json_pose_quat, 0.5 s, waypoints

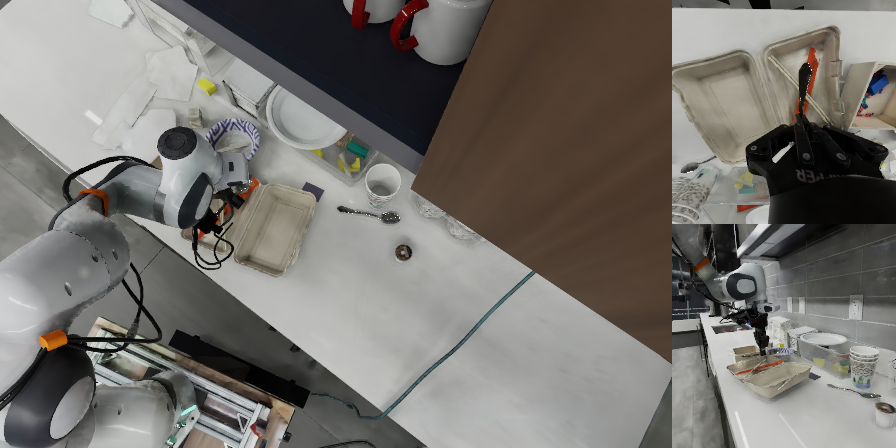R 505 50 97, 6 0 -100, 24 97 1, 7. Camera 270 -346 1125, 26 11 -96, 39 -92 0
{"arm": {"position": [0.505, 0.050, 0.097], "rotation": [0.029, 0.119, 0.992, 0.004], "gripper": 0.007}}

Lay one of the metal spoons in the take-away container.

{"arm": {"position": [0.491, 0.094, 0.058], "rotation": [0.033, 0.120, 0.992, -0.004], "gripper": 0.000}}
